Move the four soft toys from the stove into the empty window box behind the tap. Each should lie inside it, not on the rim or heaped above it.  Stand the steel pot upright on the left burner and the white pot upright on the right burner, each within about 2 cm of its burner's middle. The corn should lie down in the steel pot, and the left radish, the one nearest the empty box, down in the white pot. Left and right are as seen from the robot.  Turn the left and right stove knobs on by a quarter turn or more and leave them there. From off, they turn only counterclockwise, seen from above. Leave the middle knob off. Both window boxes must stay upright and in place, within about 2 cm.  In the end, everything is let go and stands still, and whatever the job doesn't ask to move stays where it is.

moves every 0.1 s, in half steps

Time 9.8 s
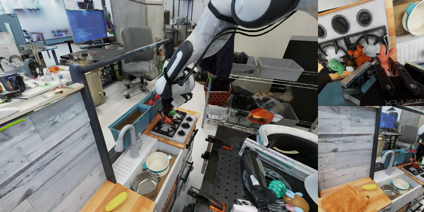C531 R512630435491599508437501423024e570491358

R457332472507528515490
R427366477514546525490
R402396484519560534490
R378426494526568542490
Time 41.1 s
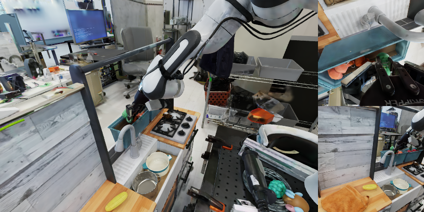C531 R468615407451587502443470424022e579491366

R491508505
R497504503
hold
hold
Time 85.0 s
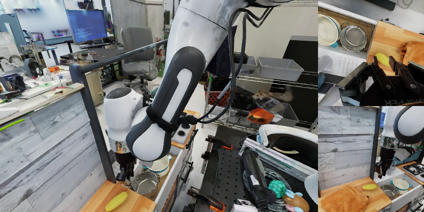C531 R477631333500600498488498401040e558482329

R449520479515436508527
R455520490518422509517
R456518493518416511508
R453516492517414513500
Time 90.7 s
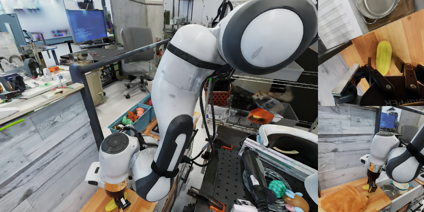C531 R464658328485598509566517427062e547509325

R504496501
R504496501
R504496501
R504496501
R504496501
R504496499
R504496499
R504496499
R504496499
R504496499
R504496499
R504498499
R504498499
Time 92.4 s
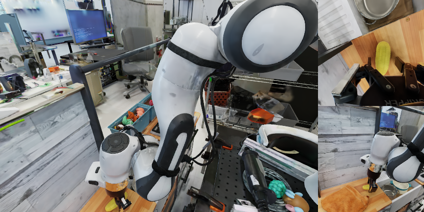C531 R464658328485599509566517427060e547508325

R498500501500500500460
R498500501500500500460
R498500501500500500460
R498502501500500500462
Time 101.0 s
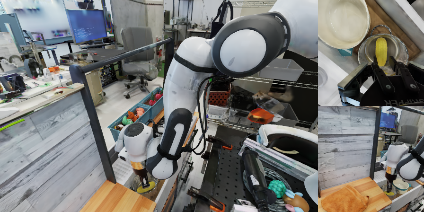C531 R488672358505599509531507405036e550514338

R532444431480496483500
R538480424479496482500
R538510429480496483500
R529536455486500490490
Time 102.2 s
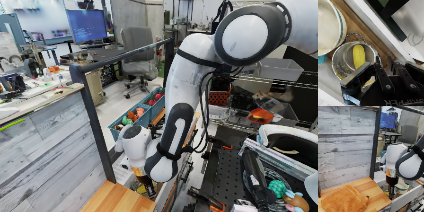C531 R497672345517598497535491407025e552512341

R483524506
R483524506
R483524506
R485522505
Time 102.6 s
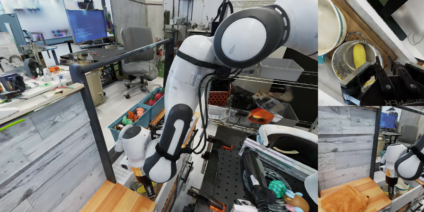C531 R496673345517599496534491406025e552514341

R489518504
R492510502
R493504498
R494500496
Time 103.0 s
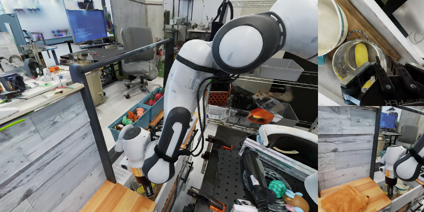C531 R495675346516599496533491406025e551516342

R496498495
R498498494
R498498494
R498498494500500500475
R498498494500500500475
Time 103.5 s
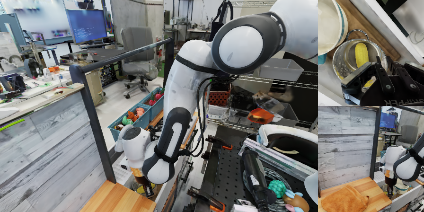C531 R495675346516599496533491406017e551516341

R500498494500500500478
R502498499500500500488
R504498501500500500494
R504500501499500498494
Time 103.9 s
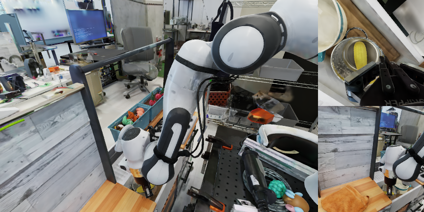C531 R494675345515599497534491406006e551516341

R506500500499500498494
R506500500
R506500500
R506500500
R506500500
R511484496
R518468492
R522432489501500502494
R525398486502502506494
R526360489502502508494
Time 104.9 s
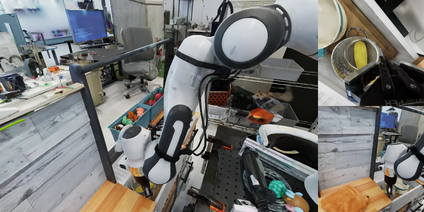C531 R493671344512599497535493407006e552511340

R530332494505502509494
R537316503505502509494
R540312508506502511494
R552314536506502513494
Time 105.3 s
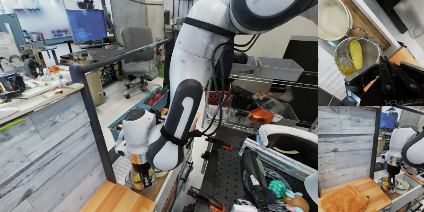C531 R491650343505600499535497406006e556493339

R569326557504504511494
R596366595502504506494
R613402625
R622438647
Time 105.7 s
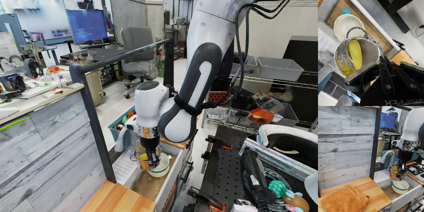C531 R499633357501600501533500405006e567478342

R620464654
R611476653
R599482648
R579482645
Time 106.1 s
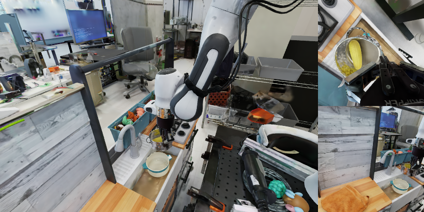C531 R513631382501600501532500405006e576476353

R562484644
R540488641
R528496636
R515504628
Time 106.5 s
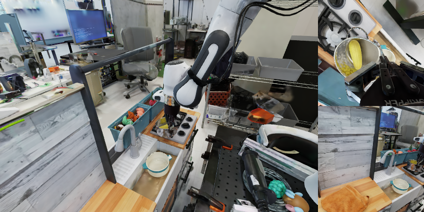C531 R519629403500600502533502406006e583478360

R506510622
R503514611
R501514605
R505524591
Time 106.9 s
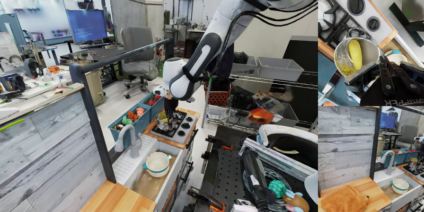C531 R519631419500600502533502406006e584484366

R508532582
R514542561
R516548543
R518544528
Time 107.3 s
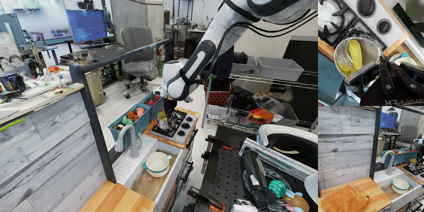C531 R518636426500600502533502406006e584491370

R519538519
R520526515
R520516515
R520508515
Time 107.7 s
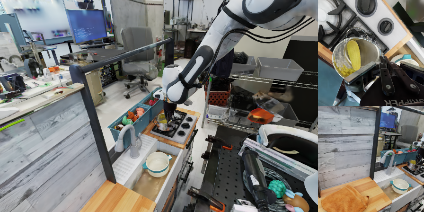C531 R518641427500600501533501406006e584496372

R521506514
R521504514
R521504512
R523504511
R523504511
R521504512
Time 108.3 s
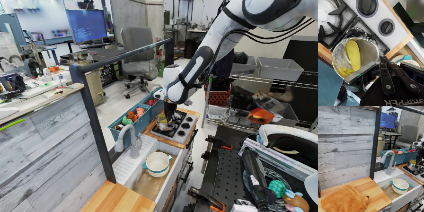C531 R519641427500600501534501406006e584496372

R518502509
R512500504
R506500500
R504500499
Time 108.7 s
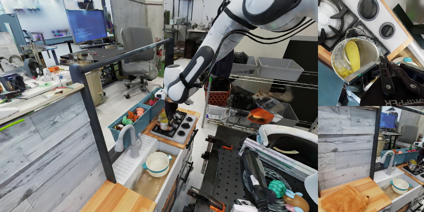C531 R521642428501600500534500406006e585496373

R504500499
hold
hold
hold
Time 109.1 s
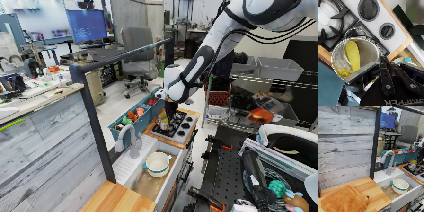C531 R521641429501600500534500406006e585496373

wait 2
R499502496
R499502496
R499502496500500500520
R499502496500500500520
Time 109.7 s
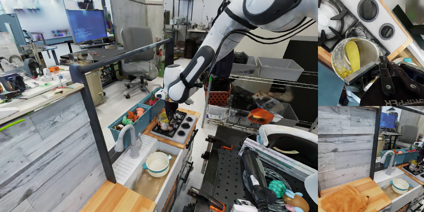C531 R521642428502600500534499406012e585496373

R499500496500500500519
R496496501501498502509
R493490504
R494490506
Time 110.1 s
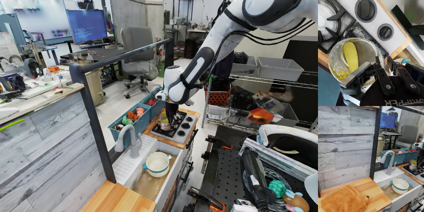C531 R522643428502600499533499406026e585497373

R493490504
R495492504
R496492501
R500494500
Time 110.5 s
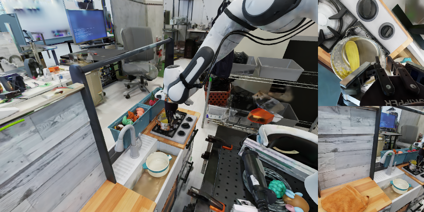C531 R521642428501600500534499406026e585497373

R500496500
R502478499
R502462499
R496436474
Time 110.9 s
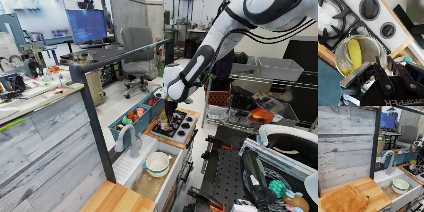C531 R520641429501600500534500406026e585496373

R493416447
R485434397
R481460359
R477494335499504496500
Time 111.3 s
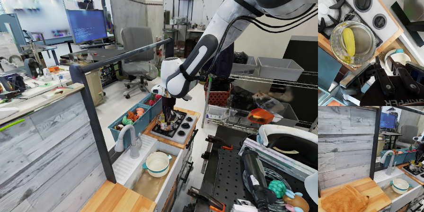C531 R515631418499600500536500407026e584487368

R472520326501504496500
R476540337502508493500
R479552353503512489500
R484558379504514488500
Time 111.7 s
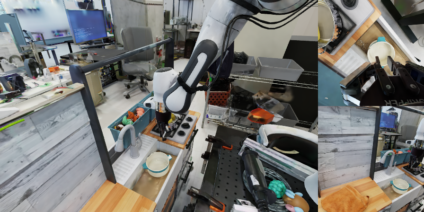C531 R509637393503600498535497406026e577485361

R483562398504516488500
R484566419505514490500
R485568434503514491500
R488564451504512492500
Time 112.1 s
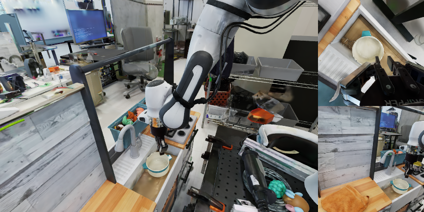C531 R507644378508600498530496405026e569488354

R486558465504512494500
R485546480505510496500
R486538488505508496500
R487528498504506499500
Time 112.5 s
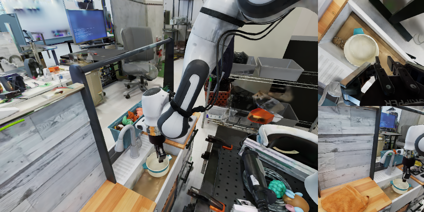C531 R506649373510599498528495404026e565491352

R491522505504506499500
R492518509504506499500
R494516508504506499500
R494516506504506499500
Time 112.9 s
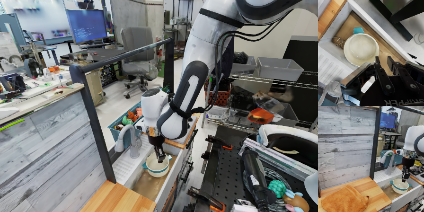C531 R505649373510599498528496404026e564492352

R496516506504506499500
R495516504
R496512501
R496506501
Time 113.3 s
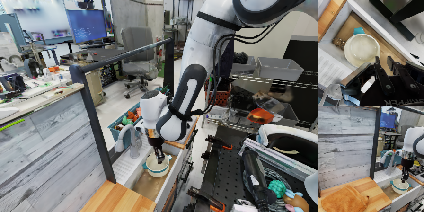C531 R505651373511599500526497403026e563493351

hold
hold
hold
hold
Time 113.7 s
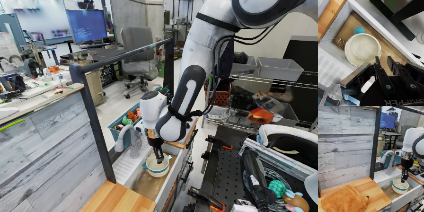C531 R505652374511599500525497403026e563494351

R501498497
R501498497
R501498497
R503498497
R503498497
R501498497
R503498497
R503498497
R503498497
R503498497
R503498497
R501498497
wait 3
R504512499498496501510
R506526498498494501510
R508552499498490501507
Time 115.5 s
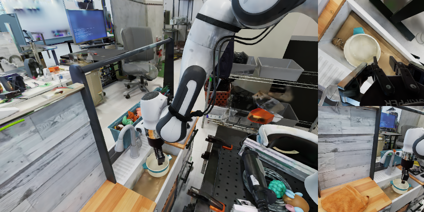C531 R505652373511599500526497404036e563495351

R510574499498488501500
R509586503500490500500
R505590509501492502500
R497584516503494501492
